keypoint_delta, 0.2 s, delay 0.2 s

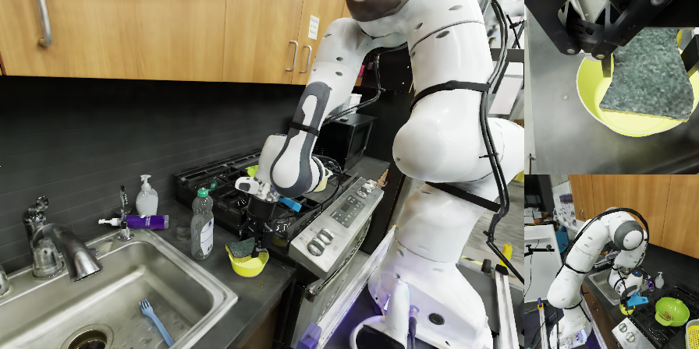R 11 494 602, -18 97 -17, -59 4 81, 66. Camera 687, 4 39 92, 99 -11 0

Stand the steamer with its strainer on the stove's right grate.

R514424521501499497498499506
